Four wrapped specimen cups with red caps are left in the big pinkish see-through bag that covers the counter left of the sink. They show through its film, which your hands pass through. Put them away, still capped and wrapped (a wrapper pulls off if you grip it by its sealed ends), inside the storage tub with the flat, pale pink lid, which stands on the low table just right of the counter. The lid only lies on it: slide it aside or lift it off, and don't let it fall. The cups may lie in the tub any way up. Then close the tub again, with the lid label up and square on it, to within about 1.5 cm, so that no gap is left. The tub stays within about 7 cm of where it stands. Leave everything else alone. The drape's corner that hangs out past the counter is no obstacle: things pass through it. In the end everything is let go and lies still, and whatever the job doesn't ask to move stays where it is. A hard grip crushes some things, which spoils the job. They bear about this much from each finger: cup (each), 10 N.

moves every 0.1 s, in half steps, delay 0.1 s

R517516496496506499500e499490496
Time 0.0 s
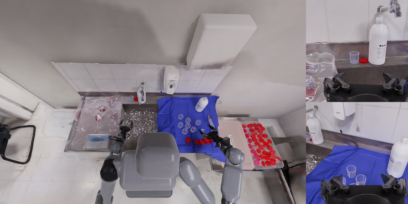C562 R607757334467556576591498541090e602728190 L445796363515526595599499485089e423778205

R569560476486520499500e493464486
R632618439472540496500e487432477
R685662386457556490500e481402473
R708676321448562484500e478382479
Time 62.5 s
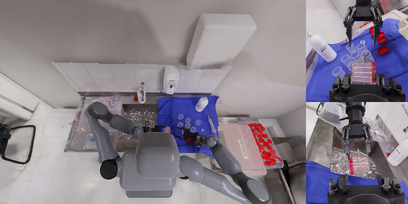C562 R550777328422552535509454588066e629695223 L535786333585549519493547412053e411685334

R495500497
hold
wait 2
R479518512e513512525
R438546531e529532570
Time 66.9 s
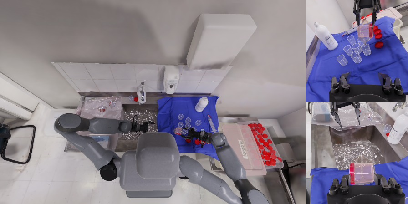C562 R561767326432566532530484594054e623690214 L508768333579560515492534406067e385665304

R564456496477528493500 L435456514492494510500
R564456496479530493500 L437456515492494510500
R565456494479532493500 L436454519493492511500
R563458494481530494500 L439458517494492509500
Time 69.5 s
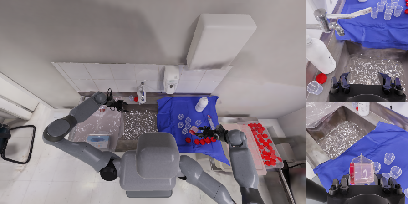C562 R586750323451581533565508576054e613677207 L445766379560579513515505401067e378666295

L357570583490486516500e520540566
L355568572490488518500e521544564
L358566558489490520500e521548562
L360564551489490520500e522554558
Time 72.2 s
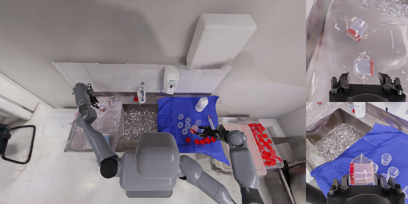C562 R589750327452579538569507572054e613678207 L365800400519598497531491405067e392703327

R599526561512548519500e511526496
R629540557510558521500e513530497
R658562545508566520500e513534497
R681586524504574519500e513536497
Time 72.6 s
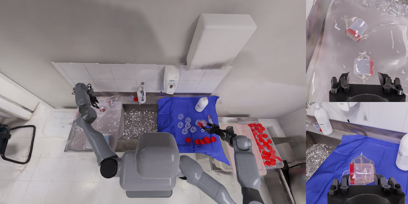C562 R612756339461568562589512543054e615682206 L365800400519598497531491405067e392703327

R699616491498578518500e513538499
R703642453491580514500e515540499
R698664413483580513500e514540501
R679676376479578512500e514538503
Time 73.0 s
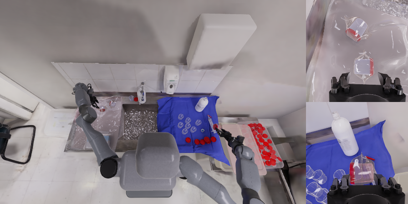C562 R653780335495568573597522487054e617689206 L365800400519598497531491405067e392703327

R658682343473574510500e513536505
R625676323468568507500e513534505
R594656318466560505500e511532507
R563632328468548505500e509528506
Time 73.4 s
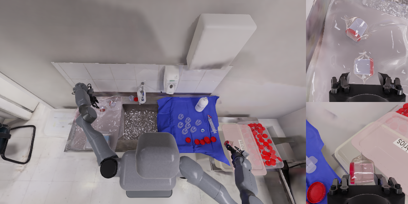C562 R685814303526581553575518436054e619696206 L365800400519598497531491405067e392703327

R542602348472538504500e509522506
R526572383479528502500e507516506
R511542431487516501500e503510503
R503518476496506501500e503506503
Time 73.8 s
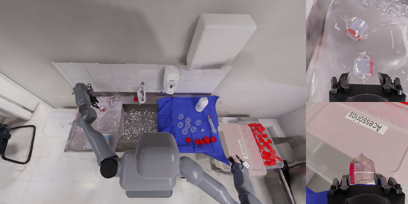C562 R693833275535589530555506417054e620700207 L365800400519598497531491405067e392703327

R500506498
hold
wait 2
R498512502 L500502500
R496524501 L502504500
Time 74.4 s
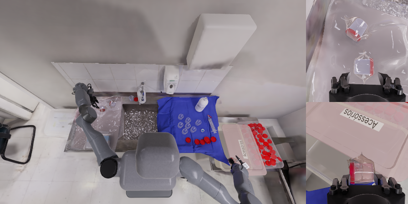C562 R694835273535589528554505416054e621700208 L365800400519598497531491405067e392703327

R494530501 L502506500
R494530501 L502508500
R491530502 L502510498
R491532502 L502508498
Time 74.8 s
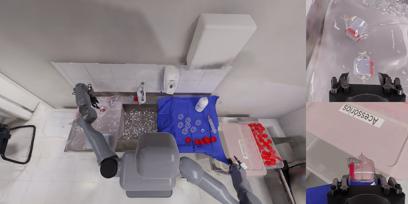C562 R693840273535589528554505416054e622703209 L365802400519598497531491405067e392704328

R491532502 L502508498
R495520503 L500504500
R499520504502504502500 L500506500
R505524505502508502500 L502506500
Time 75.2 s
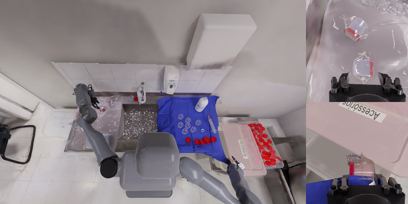C562 R692845273535589528553506416054e624706211 L365803400519598496531491405067e392704328

R507528506502510502500 L502508500
R506528510503510503500 L502508498
R507530508503508503500 L502508498
R507530506502508502500 L504508499
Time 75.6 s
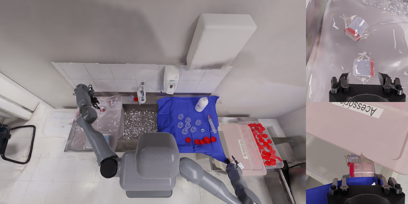C562 R693851273535590527547508412054e625710213 L366804400519598497531491405067e392705328

R505526507502508502500 L502508498
R507524508502506502500 L500508498
R509526506502506502500 L502508500
R511528507502508500500 L502508500
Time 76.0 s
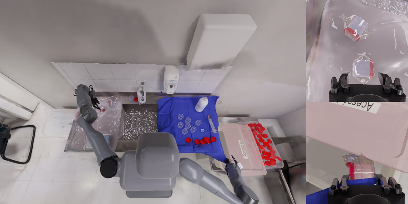C562 R694856274535590526542510410054e627715216 L366806399519598497531491405067e392705328

R510528508500506500500 L502508500
R508528508500506502500 L502508500
R510526508502506502500 L504508499
R511528507502506502500 L504508501e507496504
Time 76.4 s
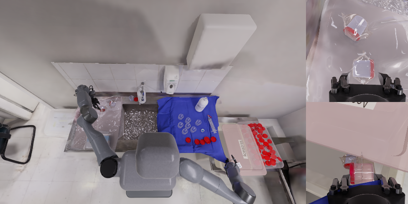C562 R696862275536590524537510408054e628720219 L366807399519598497531491405067e392706328

R507520506 L504504501
R507518508500502500500 L497504497
R507524506498502500500 L498504500
R509528506 L500504500
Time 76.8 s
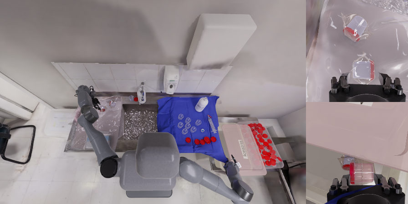C562 R698866275536591523535510407054e628724222 L367808399519598497531491405067e393706329

R510526508498502500500 L500506500
R511526507 L502508500
R511528507498500502500 L502508500
R509528506 L504506501
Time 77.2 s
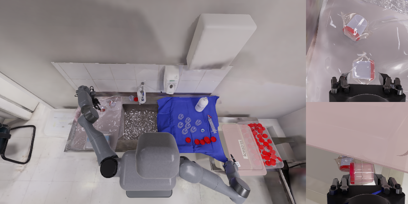C562 R700872275536591521533508406054e629730225 L367809399519598497531491405067e393706329

R508518510498500500500 L504504501
R507518508 L504506501
R509524504496500499500 L502508500
R510528502 L502506500
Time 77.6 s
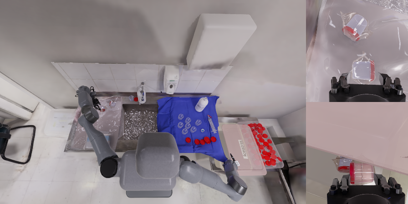C562 R702876276536591519533507406054e628735228 L367810399519598496531491405067e393707329

R509528504498498500500 L502504502
R510528502 L504506501
R509528504498500500500 L504508501
R509528504496500501500e482548506 L504506501
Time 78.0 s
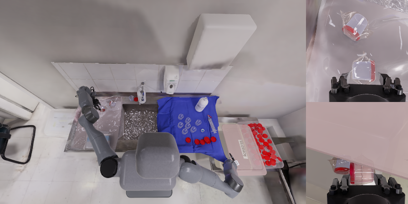C562 R705881276536591518535504406054e627741231 L367811399519598497531491405067e394708329

R505522505e481544502 L504506501
R507518506 L502504502
R505518503 L502504502
R506518501498500500500 L502504502
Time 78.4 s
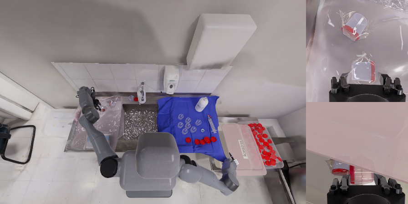C562 R706885277536592516535503406054e624749232 L367813399519598496531491405067e394708329

R506518501 L503502503
R505516503e484534509 L502502502
R504514501e482534506 L502502502
R501514504 L504504501
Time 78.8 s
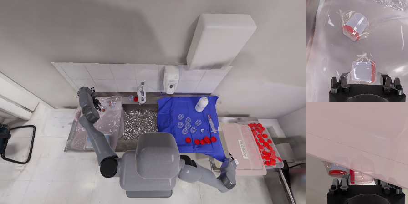C562 R708888277536592515536501407054e623753235 L367813399519598497531491405067e394709329

R502514502500500502500 L504502501
R502512502 L502502500
R503510503
R502510500
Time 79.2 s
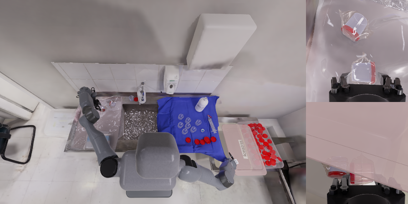C562 R709890277536592515535501406054e621757237 L368814399519598497531491405067e394709329

R500512500e488522510 L502502500
R500512500e488524510
R499512504 L502504500
R502510502500502502500
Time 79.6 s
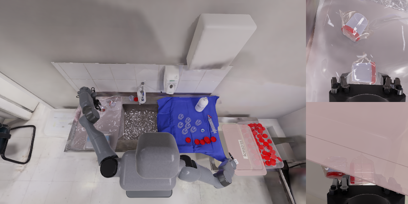C562 R710892277536592514536501407054e620760239 L368814399519598497531491405067e394709329

R502510502 L500502500
R503510505 L500502500
R500510502
R498508500
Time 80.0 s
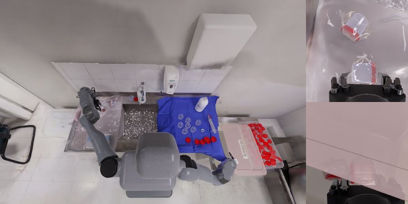C562 R711893277536592514535500406054e619762243 L368814399519598497531491405067e394709329

R496504499
R494504499
R494504499
R496504499
R496504499
R496504499
R496502499
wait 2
R498502500500500500513 L498500500500500502495
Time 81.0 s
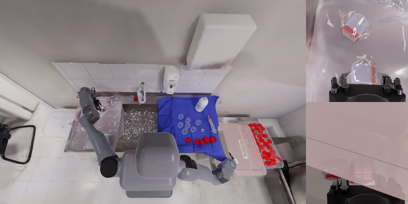C562 R711894277535593514535501406054e619762243 L368814399519598497531491405067e394709329

R500500500500500500513 L498500500500500502495
R502498500500498500510 L502500500500500500495
R506496501 L502500500500500500495
R506496499 L502500500500500500495
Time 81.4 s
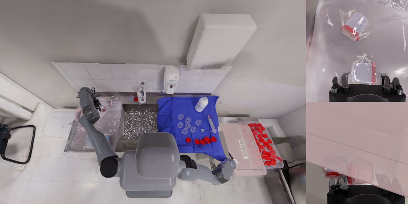C562 R710895277535593514536501407066e619762243 L368814399519598497531491405061e394709329

R504496501 L502500502500500500495
L500500502500500500495
L500500500500500500495
L502502498500500500495
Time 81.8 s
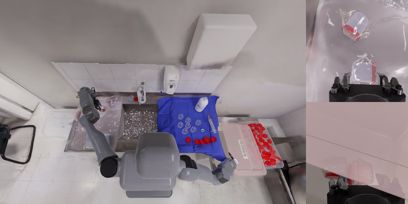C562 R710894277535593514536500407067e619762243 L368814399519598497531491405055e394709329

hold
hold
hold
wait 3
R494488501 L500492500
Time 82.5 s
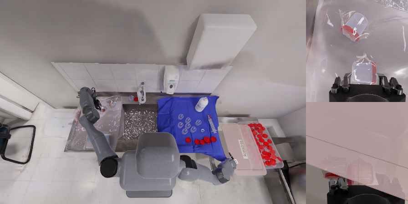C562 R710894277535593514536500407067e619762242 L368814399519598497531491405053e394708329

R488478499502502498500 L500486502
R485470495 L500480502
R479468491 L498480500
R479458493502500498500 L500474498
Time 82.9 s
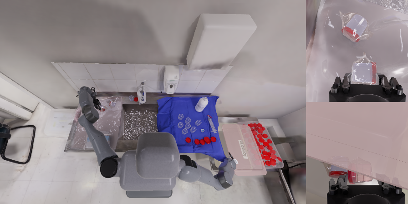C562 R708890277536592515534502406067e620757235 L368812399519598497531491405053e394706329

R477452493504500499500 L501472496
R470442487506500501500 L505464495500502498500
R470432487508502502500 L506462491501502496500
R467416484508498500500 L515452481504504493500
